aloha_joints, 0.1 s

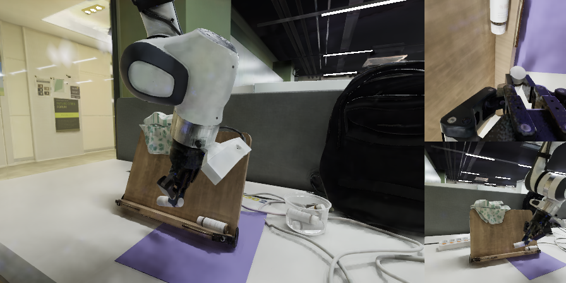R joints -38 12 26 -145 58 154 -155, 464 -43 109, 23 40 -89, -97 7 -23, 20. Camera 85 -328 298, 88 45 -12, 46 -89 2
[-0.662, 0.212, 0.457, -2.538, 1.012, 2.685, -2.713, 0.23]

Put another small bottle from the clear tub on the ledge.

[-0.658, 0.312, 0.472, -2.468, 1.023, 2.750, -2.742, 0.00]
